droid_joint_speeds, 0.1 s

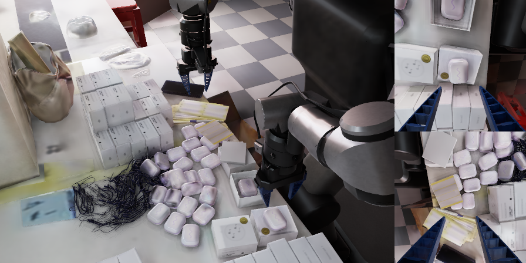R joints -76 -99 83 -124 81 -59 41, 283 -286 198, 0 17 -99, 100 0 0, 52. L joints -85 59 -93 -135 -106 -71 -100, 210 151 136, -4 4 -100, -100 -5 4, 61. Camera 583 626 871, -23 -71 -67, -95 31 0

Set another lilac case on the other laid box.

[0.00, 0.00, 0.00, 0.00, 0.00, 0.00, 0.00, 0.48, 0.00, -0.20, 0.04, 0.30, 0.08, 0.01, 0.11, 0.38]
